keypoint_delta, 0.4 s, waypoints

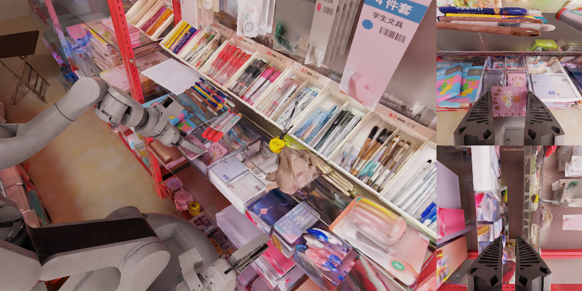R 109 716 368, 80 0 60, 0 -100 0, 37. L -96 718 742, 51 77 38, 61 -2 -79, 100. Camera 840, -1 70 71, 100 1 0

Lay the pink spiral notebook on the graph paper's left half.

R500500500500504500500495500 L394427532508486481548483493
